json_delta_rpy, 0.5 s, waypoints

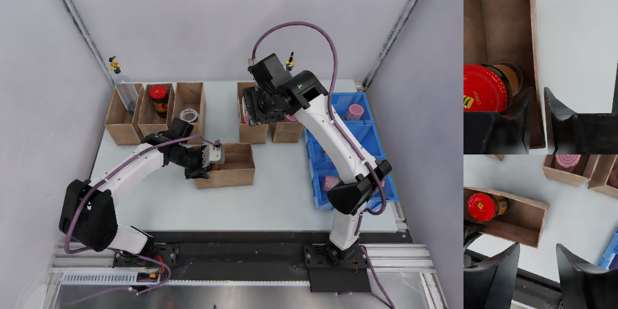R 328 -54 303, 51 27 -82, 31 -94 -11, 45. L 243 108 123, 3 -67 -74, -100 -4 -1, 13. Camera -170 7 951, 51 2 -86, 1 -100 -2

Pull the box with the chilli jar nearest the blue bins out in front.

{"right": {"position": {"x": 2.4, "y": 1.4, "z": 0.9}, "rotation": {"roll": 0.3, "pitch": -0.5, "yaw": -0.3}}, "left": {"position": {"x": -6.7, "y": -2.6, "z": 2.9}, "rotation": {"roll": -1.5, "pitch": 0.5, "yaw": -2.5}, "grip": 0.13}}
